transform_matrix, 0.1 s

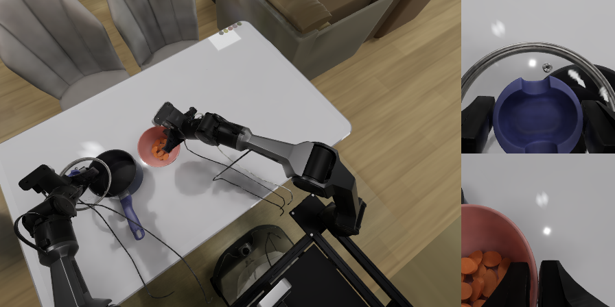R 529 -7 171, 64 35 -68, 46 -89 -3, 5. L 552 296 168, 65 4 -76, 7 -100 0, 58. Camera 176 20 779, 27 -21 -94, -60 -80 1
right matrix: 0.618 0.459 0.639 0.529 0.293 -0.888 0.354 -0.007 0.730 -0.032 -0.683 0.171; gripper: 0.005
left matrix: 0.754 0.067 0.653 0.552 0.051 -0.998 0.044 0.296 0.655 0.000 -0.756 0.168; gripper: 0.058

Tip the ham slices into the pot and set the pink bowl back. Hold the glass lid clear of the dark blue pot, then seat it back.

right matrix: 0.525 0.532 0.664 0.531 0.387 -0.844 0.370 0.005 0.758 0.063 -0.650 0.196; gripper: 0.000
left matrix: 0.744 0.130 0.655 0.549 0.098 -0.992 0.085 0.331 0.661 0.002 -0.750 0.167; gripper: 0.017
